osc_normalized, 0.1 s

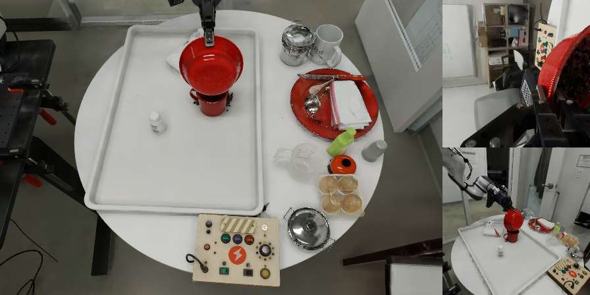R 649 90 240, 0 -96 -28, 1 28 -96, 7. Camera 643 -440 741, 2 45 -89, 100 -7 -1

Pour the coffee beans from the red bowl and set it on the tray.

[-0.006, -0.001, -0.009, 0.020, 0.002, -0.012, 1.00]
